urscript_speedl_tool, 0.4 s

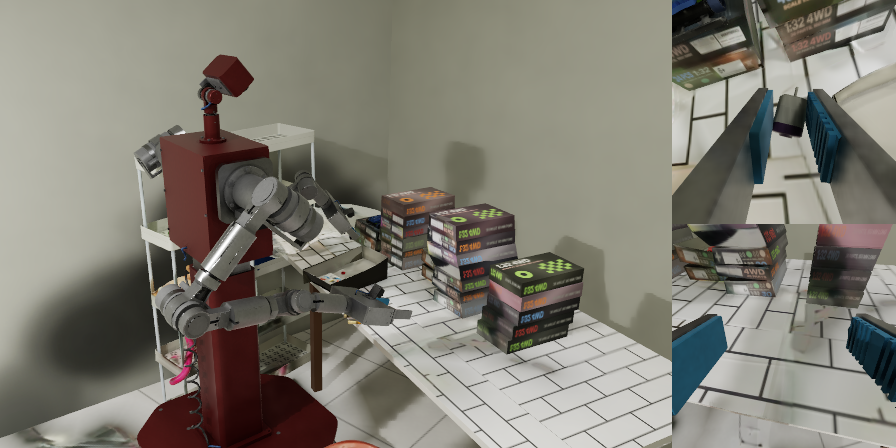R 149 744 1418, 75 35 56, 60 -1 -80, 74. L 58 766 2003, 54 76 37, 29 24 -93, 20. Camera 879, 0 34 94, 100 0 0

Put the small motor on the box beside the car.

speedl(in_tool([0.000, 0.000, 0.000, 0.00, 0.00, 0.00]), a=5) # right
rq_move(0) # right
speedl(in_tool([0.043, -0.305, 0.103, 0.29, -0.19, -0.30]), a=5) # left
rq_move(198) # left
